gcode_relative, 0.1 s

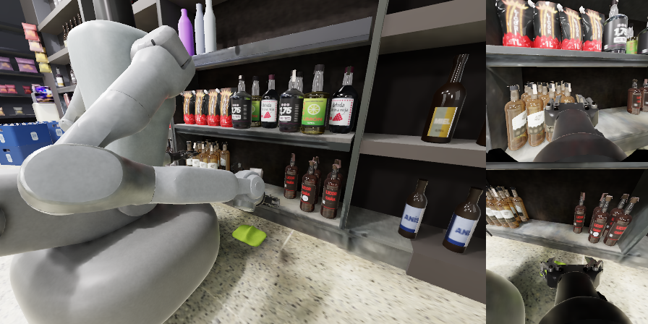R 300 -342 127, 78 20 -59, 27 -96 3, 97. L 461 231 238, 98 -18 1, -18 -98 0, 48. Camera -320 -655 517, 79 54 -29, 56 -83 0

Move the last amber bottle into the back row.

T2 G91 G1 X-1.8 Y-0.4 Z-0.5 A0.0 B0.0 C0.0 S48.2
